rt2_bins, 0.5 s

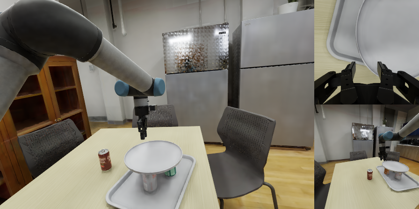R 676 -21 168, -19 -3 -98, -97 -18 19, 43. Camera -14 -339 507, 92 30 -23, 29 -95 -10

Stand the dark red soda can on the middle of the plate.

0 85 230 123 134 101 128 3
